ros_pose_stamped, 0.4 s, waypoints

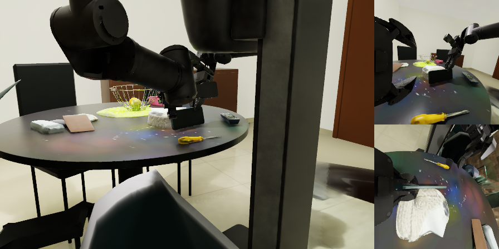R 349 -186 75, -22 52 -83, 97 4 -24, 11. L 265 16 150, 83 -52 -19, -21 3 -98, 92. Camera -563 632 296, 74 -63 -23, -65 -76 0
right_pose: {position: {x: 0.3493, y: -0.1864, z: 0.0751}, orientation: {x: -0.685, y: -0.666, z: -0.106, w: 0.276}}
right_gripper: {position: 0.0106}
left_pose: {position: {x: 0.2651, y: 0.0160, z: 0.1496}, orientation: {x: -0.404, y: 0.658, z: -0.568, w: 0.285}}
left_gripper: {position: 0.0924}

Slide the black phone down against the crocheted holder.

right_pose: {position: {x: 0.3520, y: -0.1857, z: 0.0708}, orientation: {x: -0.684, y: -0.667, z: -0.107, w: 0.274}}
right_gripper: {position: 0.0002}
left_pose: {position: {x: 0.2635, y: 0.0199, z: 0.1501}, orientation: {x: -0.405, y: 0.658, z: -0.567, w: 0.285}}
